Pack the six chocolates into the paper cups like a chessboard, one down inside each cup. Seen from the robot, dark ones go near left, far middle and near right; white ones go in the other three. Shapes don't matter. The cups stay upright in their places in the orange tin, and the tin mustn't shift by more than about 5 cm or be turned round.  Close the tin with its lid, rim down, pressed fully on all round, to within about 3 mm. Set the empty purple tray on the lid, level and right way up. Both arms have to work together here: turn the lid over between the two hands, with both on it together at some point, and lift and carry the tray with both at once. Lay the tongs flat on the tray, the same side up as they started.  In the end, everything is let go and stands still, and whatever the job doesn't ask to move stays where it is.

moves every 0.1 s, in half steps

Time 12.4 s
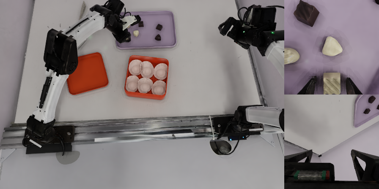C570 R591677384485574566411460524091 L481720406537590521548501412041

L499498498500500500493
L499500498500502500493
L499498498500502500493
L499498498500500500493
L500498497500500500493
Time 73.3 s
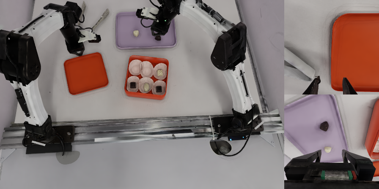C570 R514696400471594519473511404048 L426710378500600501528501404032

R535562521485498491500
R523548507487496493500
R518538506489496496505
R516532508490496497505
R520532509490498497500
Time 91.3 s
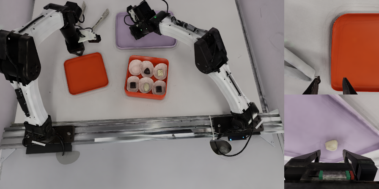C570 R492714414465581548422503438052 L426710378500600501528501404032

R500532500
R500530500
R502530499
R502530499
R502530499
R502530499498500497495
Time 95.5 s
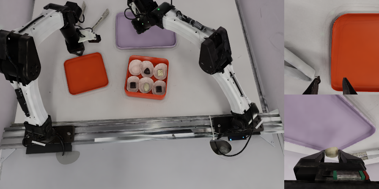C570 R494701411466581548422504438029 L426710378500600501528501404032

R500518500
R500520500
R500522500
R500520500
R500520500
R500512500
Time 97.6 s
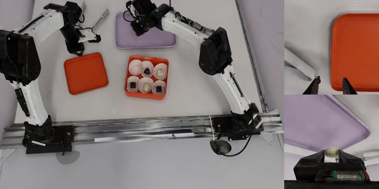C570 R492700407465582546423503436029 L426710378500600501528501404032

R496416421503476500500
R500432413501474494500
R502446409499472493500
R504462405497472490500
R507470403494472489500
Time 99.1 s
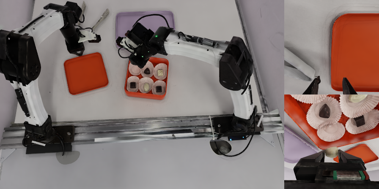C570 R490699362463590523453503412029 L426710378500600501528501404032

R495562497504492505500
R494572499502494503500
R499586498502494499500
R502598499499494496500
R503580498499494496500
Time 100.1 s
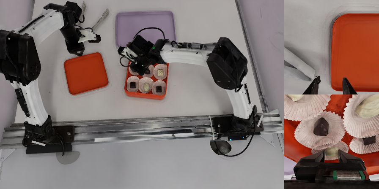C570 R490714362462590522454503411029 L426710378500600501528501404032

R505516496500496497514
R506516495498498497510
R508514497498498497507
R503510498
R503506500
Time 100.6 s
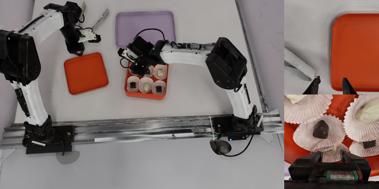C570 R490716361463590521456503410039 L426710378500600501528501404032

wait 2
R498474504502502503500
R492448506505502506500
R494426505505502506500
R495406507503502508500
R495382507505502509500
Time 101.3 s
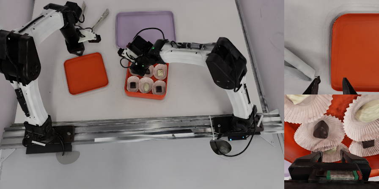C570 R491715361464591521457503410039 L426710378500600501528501404032

R498364507506502511500
R505356506506502511500
R513358507506502508500
R521386504504502505500
R526416500500502500500
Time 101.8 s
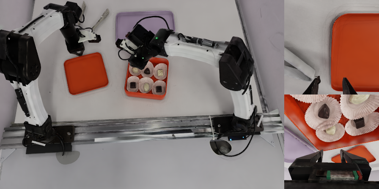C570 R490699361462590522457503410039 L426710378500600501528501404032

R530440499
R530448502499502498500
R524446504
R517442505
R511438507505502506500
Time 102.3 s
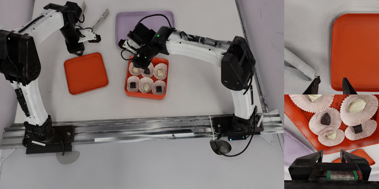C570 R494699360466592519457503410039 L426710378500600501528501404032

R506438508505502506500
R505440509506502508500
R502440509506502508500
R502444509506502508500
R502446509506502508500
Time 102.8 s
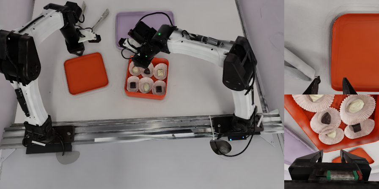C570 R494695360465592519457503410039 L426710378500600501528501404032

R501460507505502506500
R501482504
R501504502
R503516500
R503516500
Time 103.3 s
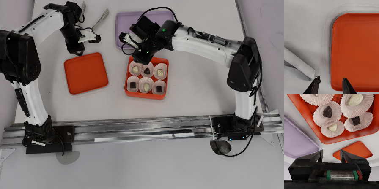C570 R494689361462590522456503410039 L426710378500600501528501404032

R500516500
R498516501
R498514501
R498514501
R500514500
R500514500
R500510500
R500506500
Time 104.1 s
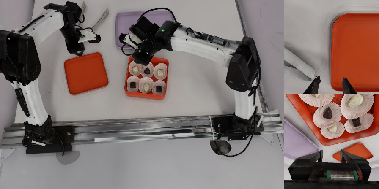C570 R494691361463591521456503410039 L426710378500600501528501404032

hold
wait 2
R501474502506498511500 L500514500
R504444502509498521500 L499530498
R516432498515494532500 L499548498
R523410494519490544500 L499562496
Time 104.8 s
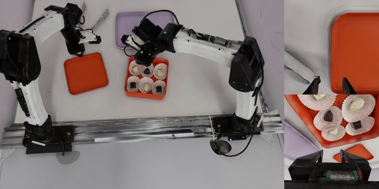C570 R497692361461589522456503410039 L426713378500600501528501404032

R528398493523486555500 L500562500
R525400493526484561500 L500560503
R522412493524482563500 L501542504
R520420489524480563500 L501528504
R518420488524478563505 L500516503
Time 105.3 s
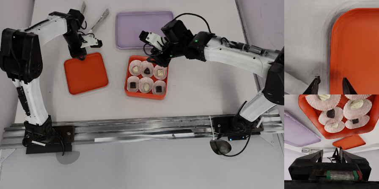C570 R508683359437573527460499408040 L426719378500600501528501404032

R519414485525476564505 L500514500
R522410483528476565505 L499514496497498500491
R522408480528474565500 L499514496497498500491
R525408477530474563500 L498512494497500500487
R527410476530474563500 L499510496497500500493
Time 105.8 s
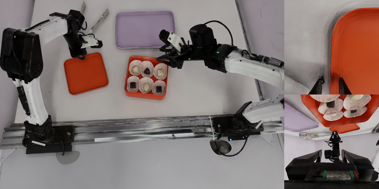C570 R517676357417548528467497406045 L426721378500600501528501404018

R529410472530474563500 L500504497500500500480
R532412470530472563500 L500500500500500500484
R534416466527472563500 L500500500500500500493
R538420465526472561500
R539428459523474558505 L500478500
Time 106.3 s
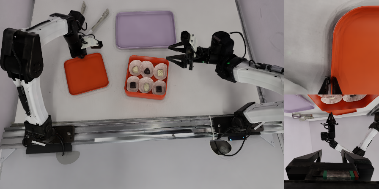C570 R526670355404517524475497403046 L426721378500600501528501404002

R538432457522474554505 L500462500
R529442462520478545500 L500456500
R516454469515482532500 L500444503
R507458474512486521500 L502438506
R503464478510490513500 L502436509
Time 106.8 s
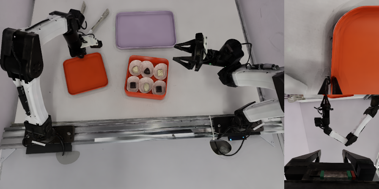C570 R530664352401496517483500401049 L426719377499600498528499404002

R504476482506492508500 L501438507
R503488488504496505500 L502436506506500498499
R504490489 L502436506506500498499
R504494492 L502434509509500498499
R502496493 L503432510510500497499
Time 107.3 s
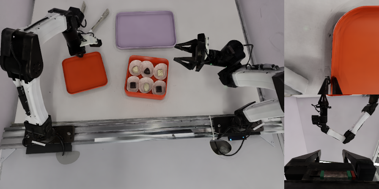C570 R531662350401493514486502401049 L426716377499600497528497404002

R500496497 L503436510510500497499
R502496499 L503442510509500498499
L503448510509500498499
L503452510509500498499
L502454509509500498499
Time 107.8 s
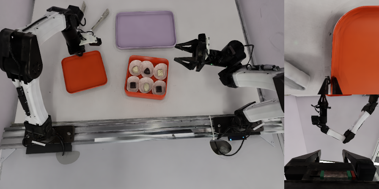C570 R531662350401492514486502401049 L426714377499600497528497404002

L502454509509500498499
L503458510509500498499
L501470507506500498499
L500488503
L499504498
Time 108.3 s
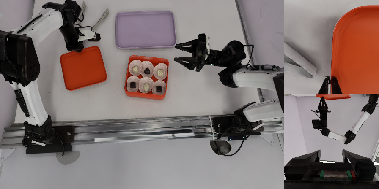C570 R531662350401492514486502401049 L426708379500600502528502404002

L500508497
L500508500
L500508500
L500508500
L500508500
L500508500
L499508498
L499508498
L499508498
L508478501509494493499
L517450505520488484499
L527432499529482475499
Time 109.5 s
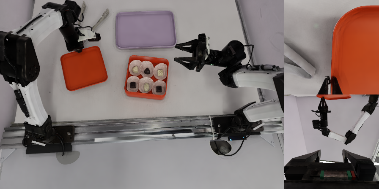C570 R531662350401493514486502401049 L427707378503600503530502405002

L535416496536476469499
L542410495540472463499
L546418497541468462499
L552428497540468461499
L554434498541468458499
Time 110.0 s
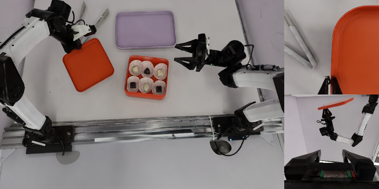C570 R531662350401493514486502401049 L431694374518595524548513413002

L561432500542468457499
L564428503544468455499
L563426506545468454499
L565426508545466454499
L562428507545466454499
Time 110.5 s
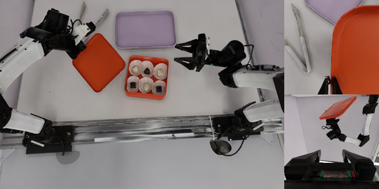C570 R531662350401493514486502401049 L440685369531583546565517426002

L563428509547464453499
L559428510548462454499
L556428512550460453499
L557424514551458452499
L554424513553458451499
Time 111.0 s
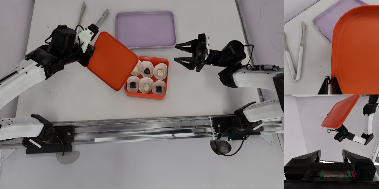C570 R531662350401493514486502401049 L451681365537566565579515440002

L554422513552456449499
L551420510553454448499
L550418509553452445499
L548418506554452442499
L545422505554450439499
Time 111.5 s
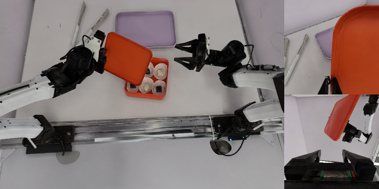C570 R531662350401493514486502401049 L463677361535544583590509457002

L544428504554450439499
L538440500549452443499
L528442496545454444499
L514440499540458448499
L498440501532466454499
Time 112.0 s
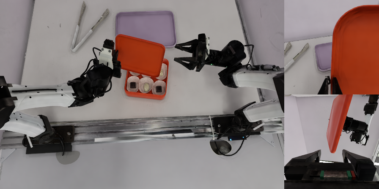C570 R531662350401493514486502401049 L474676359525521594597501474002

L494448499529470459499
L493456495524474463499
L498466491522478467499
L501472489518482471499
L499470488518482471499
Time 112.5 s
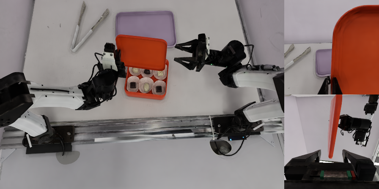C570 R531662350401493514486502401049 L476675359518511598598494483002

L499470488519482472499
L500470490517484474499
L495468494514488476499
L491462495513490477499
L489458496511492479499
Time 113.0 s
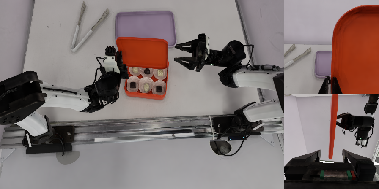C570 R531662350401493514486502401049 L477676358514506599599490486002

L492464496509492480499
L492468496509494483499
L493470495508494484499
L496476495506496488499
L498484497504498492499
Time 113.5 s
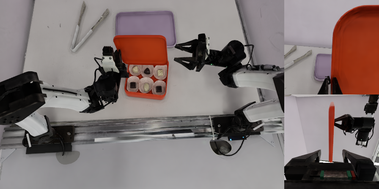C570 R531662350401493514486502401049 L477672357511502599598484489002

L499490498
L500494500
hold
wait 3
R486500501497498500500
R471498502
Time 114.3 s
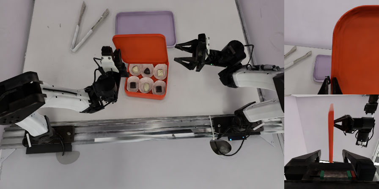C570 R531662350401493514486502401049 L476671357511500599598482489002

R455496505
R445490511497498500500
R444484516
R451484518
R467490516
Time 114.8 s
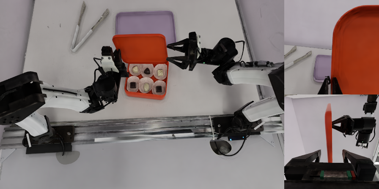C570 R523662350401494511489499401049 L476671357511500599598482489002

R479492512
R486490511
R486488508
R488488507504502502491
R487488506505500503491
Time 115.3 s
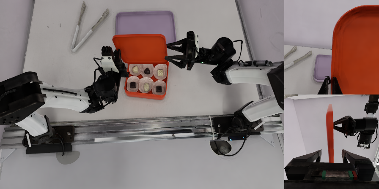C570 R522662351401494513487499401044 L476671357511501599598483489002

R488490504504500502494
R492494503
R497494500
R500494500
R502496499501500502489
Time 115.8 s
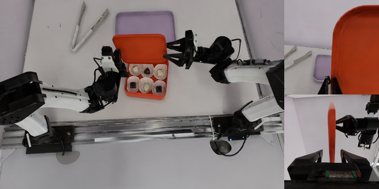C570 R521661352401494513487500401039 L476671357511501599598483489002

R502496499501500502489
R502498499501500502493
hold
hold
hold
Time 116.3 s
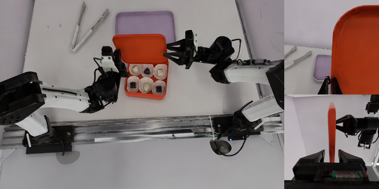C570 R521661352401493513487500401030 L476671357511501599598483489002

R502498499500500500470
R502500499500500500470
R502502499497500500485
R502502499497500500488
R502502499497500500488
R502502499499500498488
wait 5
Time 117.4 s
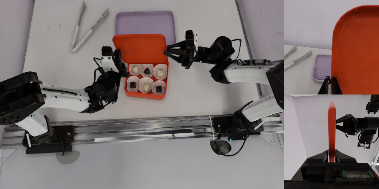C570 R521661352401493513487501401014 L476671357511501599598483489002

hold
L500500500500500500519
L498500501500500500519
L498500501500500500516
hold
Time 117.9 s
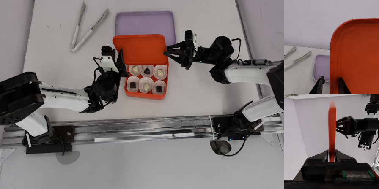C570 R521662352401495513487499401014 L476671357511500599598482489020

R500494500
R502494499
R502494499 L494504479498500501505
R500494500 L491504459497502502505
R500494500 L475506459492514509508
R500494500 L460512468486524518505
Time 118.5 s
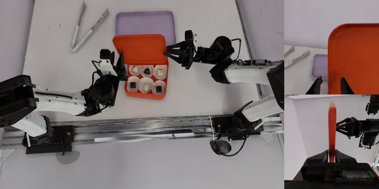C570 R521662352401495513487499401014 L476669352516501599597482484027

R502494499515498503490 L449520490483532526508
R503496500530498502490 L450530501478538533505
R504510499543496499490 L458546505474544538508
R503528498550494496490 L466558499472550545505
R503544498553494493490 L472566494470554546507
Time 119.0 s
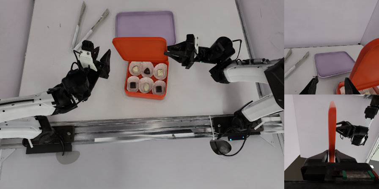C570 R521661351401491509489517402014 L464664354534509593594489467039

R503550498555492492490 L477572490469556548505
R503546495559492494490 L484582487467558549508
R503544495561492493490 L492584483466558547505
R505544493561492493490 L505580483468560543507
R505546493561492493490 L513564484470560539505
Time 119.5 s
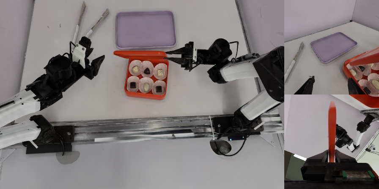C570 R521668349400492502495547412014 L457673355553533578582502443050

R505548493561492493490 L524554486473560534508
R503552495559494491490 L530558486475560533505
R503552495559494491490 L533564487474558531508
R503552495558492493490 L531564488475556530505
R505558496555492489490 L530560489477556529508
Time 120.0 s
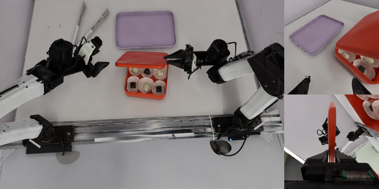C570 R522673347400495496499576435014 L462682355566554553560505420061

R506562498553492489490 L527556489478554527505
R506560495553492489490 L524556489477554529508
R505562496551492487490 L521558488477552529505
R505566496551492487490 L513544487481540521500
R506568495550492486490 L505534483487526513500
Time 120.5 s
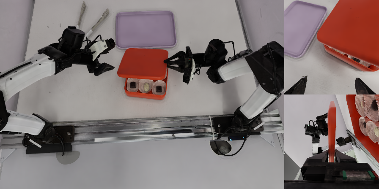C570 R522680346400501491504594465014 L467690356567568528535504407070

R506568495546492487490 L495522481489514506500
R506566495538494487490 L497512487492508503500
R505562493531494488490 L497510492493504501500
R507558492523494487490 L498508494493504501500
R507554492516494488490 L499506498493502501500
